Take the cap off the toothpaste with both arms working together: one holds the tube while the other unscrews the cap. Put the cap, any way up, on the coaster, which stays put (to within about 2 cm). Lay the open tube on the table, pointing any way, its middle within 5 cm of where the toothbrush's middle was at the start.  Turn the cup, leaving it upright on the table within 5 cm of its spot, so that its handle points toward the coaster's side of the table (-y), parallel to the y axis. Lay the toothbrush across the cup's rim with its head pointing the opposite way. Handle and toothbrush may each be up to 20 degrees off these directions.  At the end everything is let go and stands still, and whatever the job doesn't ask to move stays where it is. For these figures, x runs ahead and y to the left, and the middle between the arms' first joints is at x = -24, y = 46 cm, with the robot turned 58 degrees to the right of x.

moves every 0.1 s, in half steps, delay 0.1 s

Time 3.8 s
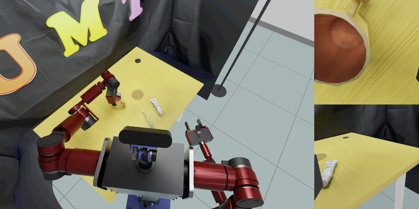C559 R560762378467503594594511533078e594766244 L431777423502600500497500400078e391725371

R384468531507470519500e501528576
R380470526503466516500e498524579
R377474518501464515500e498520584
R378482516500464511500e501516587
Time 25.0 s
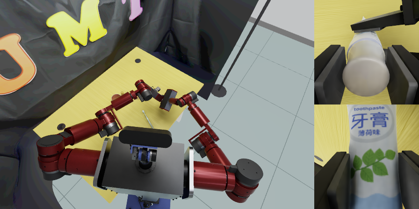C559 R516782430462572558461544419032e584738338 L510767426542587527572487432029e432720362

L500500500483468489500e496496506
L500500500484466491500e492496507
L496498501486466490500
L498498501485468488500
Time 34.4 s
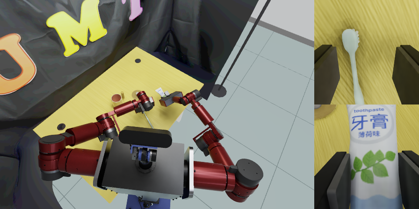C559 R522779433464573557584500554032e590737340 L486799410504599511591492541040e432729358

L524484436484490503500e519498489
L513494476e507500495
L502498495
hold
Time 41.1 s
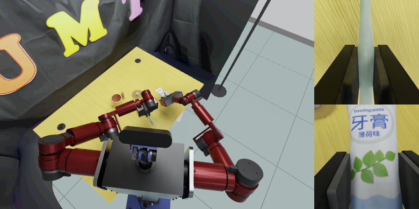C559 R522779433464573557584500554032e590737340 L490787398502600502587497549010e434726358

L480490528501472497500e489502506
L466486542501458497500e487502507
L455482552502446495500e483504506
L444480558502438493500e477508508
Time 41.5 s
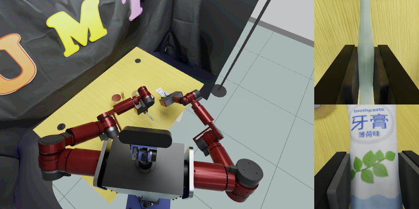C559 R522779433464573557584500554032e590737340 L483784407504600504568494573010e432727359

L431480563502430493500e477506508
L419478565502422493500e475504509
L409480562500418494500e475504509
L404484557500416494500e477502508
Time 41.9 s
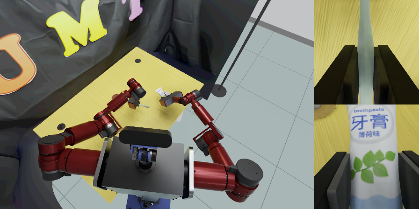C559 R522779433464573557584500554032e590737340 L466780420505600508516491598010e427728361

L399486551497416492500e477504506
L398488540497418492500e477504506
L399490532498422494500e478504504
L405494521496430495500e482504502
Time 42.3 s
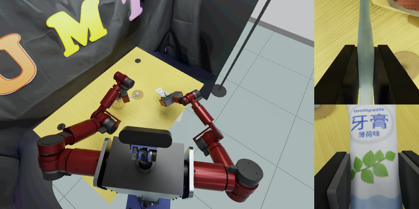C559 R522779433464573557584500554032e590737340 L444778429504599509455493589010e422729362

L417496512497438497500e484502503
L433498509497448497500e488502502
L453500504497464497500e492500501
L471500502499480498500e494502500
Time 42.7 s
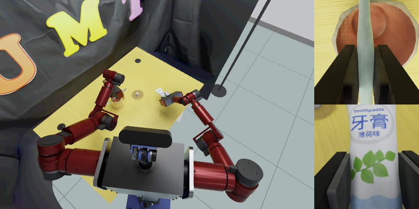C559 R522779433464573557584500554032e590737340 L430777431503600508424497565010e420729362

L489500500500492500500e497502499
hold
hold
hold
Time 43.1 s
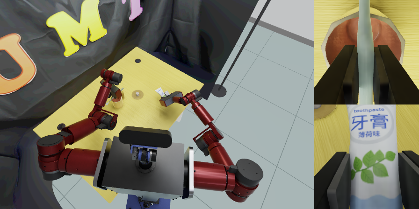C559 R522779433464573557584500554032e589737339 L428777431503600508422497562010e419730363

hold
R481512483498494501500e497506497
R436542438496482499500e490516489
R390578382490472497500e480526479
R375598345484466497500e474530473
R390594339484466497500e474528475
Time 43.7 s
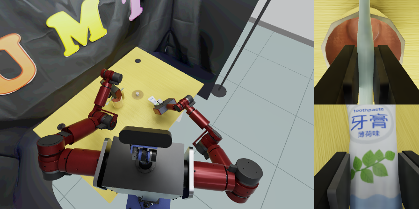C559 R505790415456576547575502566032e587740337 L428777431503600508422497562010e419730363

R433562388489478498500e483518483
R474528452495490498500e491508493
R495506491
hold
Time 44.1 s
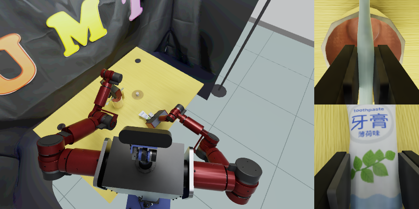C559 R493801397451580536565506576032e584743334 L428777431503600508422497562010e419730362

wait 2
R499502498 L500504500
R500506500 L500510500
R500508500 L500512500
R499508498 L500510500e523492492
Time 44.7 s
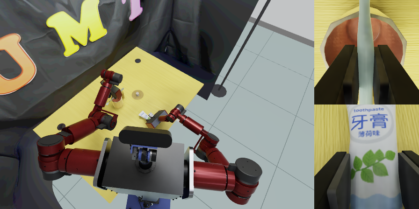C559 R493802397451580536565506576032e584744334 L429778431503600508422497562010e420730362

R499506498 L500508500e526490491
R500506500 L508504497
R500506500 L502504499
R500504500 L502506499
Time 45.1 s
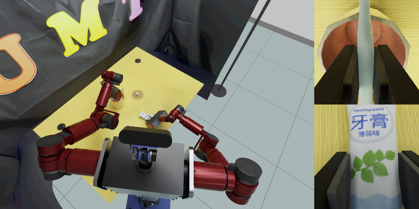C559 R493803397451580536565506576032e584744333 L428780431503600508422497562010e423729361

R500504500 L500506500e515494495
R500504500e495510491 L500506500e517492494
R499504498e494512489 L506504498
R497504497 L502504499
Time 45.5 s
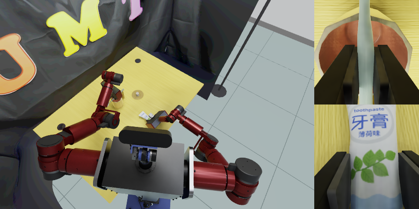C559 R493803397452580536565506576032e583745333 L428781431502600508422497562010e424728361

R500504500 L500506500
R500504500 L500506500
R500504500 L499506498e511494496
R499504498 L499504498e513492495
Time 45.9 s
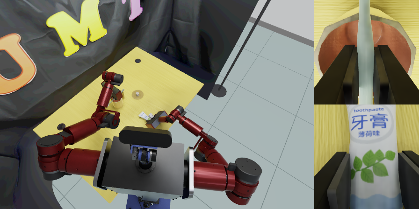C559 R493804397451580536565506576032e583746332 L428782430502600508422497562010e425728360

R499504498 L504504499
R500504500 L503504501
L500504500
hold
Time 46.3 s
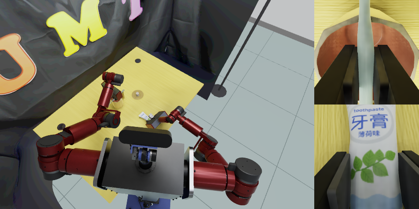C559 R493805397451580536565506576032e583746332 L429783430503600508422497562010e426727360

hold
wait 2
R500502500500500500516 L500500500500500500516
R500502500500500500516 L500500500500500500516
R500500500500500500506 L500500500500500500505
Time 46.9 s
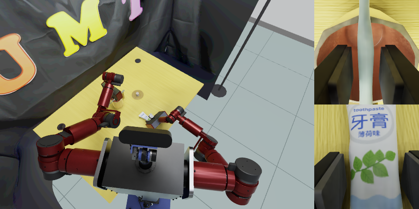C559 R493805397451580536565506576044e583746332 L429783430503600508422497562023e426728360

hold
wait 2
R503488497 L500490500
R507478495 L500478500
R508474497 L501472502
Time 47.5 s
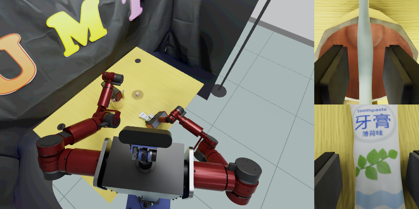C559 R493803396451580535565506576047e584746332 L428781430503600508422497562025e426727360

R508472497 L501472502
R508472497 L503472501
R509474497 L503472501
R509474495 L500472500
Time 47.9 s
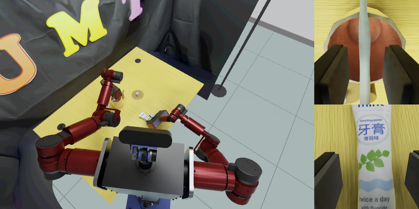C559 R495797395451580535565506576047e586745333 L429775430502600508422497562025e427724361

R508474497 L500474500
R504484501 L503484501
R501496502e496506495 L503494501
Re495508493
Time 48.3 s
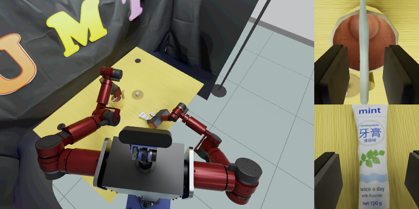C559 R496794395452580536565505576047e588744334 L429772431503600508422497562025e427723361

hold
hold
hold
hold
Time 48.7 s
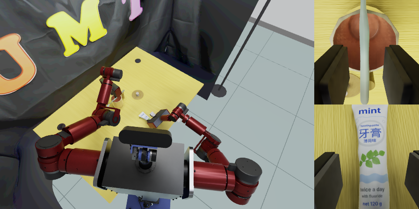C559 R496794394451580536565506576047e587745333 L429772430503600508422497562025e427722361

hold
hold
hold
hold
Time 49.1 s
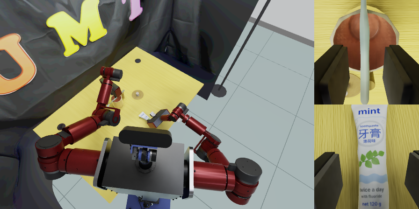C559 R496794394451580536565506576047e587745333 L429772430503600508422497562025e427722361

hold
hold
hold
hold
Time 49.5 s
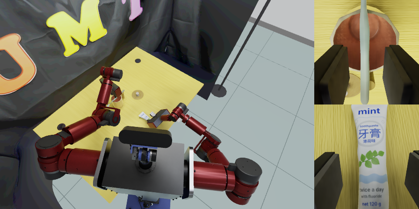C559 R496794394451580536565506576047e587745333 L429772430503600508422497562025e427722361

hold
hold
hold
